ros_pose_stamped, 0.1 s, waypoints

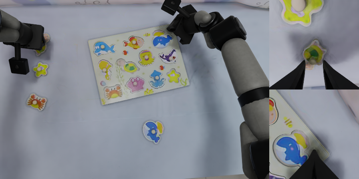R 580 -227 19, 26 44 -86, 87 -50 1, 0. L 545 212 23, 17 -3 -98, 16 99 0, 32. Camera 292 -55 620, 14 -6 -99, -5 -100 6
right_pose: {position: {x: 0.5795, y: -0.2267, z: 0.0189}, orientation: {x: -0.835, y: -0.484, z: -0.230, w: 0.128}}
right_gripper: {position: 0.0000}
left_pose: {position: {x: 0.5449, y: 0.2116, z: 0.0231}, orientation: {x: 0.080, y: 0.993, z: -0.006, w: 0.088}}
left_gripper: {position: 0.0317}

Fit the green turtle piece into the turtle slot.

right_pose: {position: {x: 0.5800, y: -0.2266, z: 0.0189}, orientation: {x: -0.833, y: -0.486, z: -0.229, w: 0.130}}
left_pose: {position: {x: 0.5429, y: 0.2111, z: 0.0203}, orientation: {x: 0.082, y: 0.993, z: -0.004, w: 0.083}}
left_gripper: {position: 0.0325}
